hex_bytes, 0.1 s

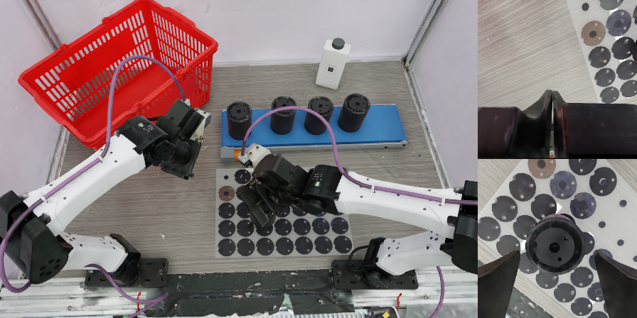R 52 821 355, -41 80 44, 72 -1 70, 87. L -142 780 413, 16 91 38, 93 -1 -36, 0. Camera 945, -2 87 50, 100 2 0

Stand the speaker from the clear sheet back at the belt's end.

80D7FF7FD7FC80E7FF00E800800800800800800FFF
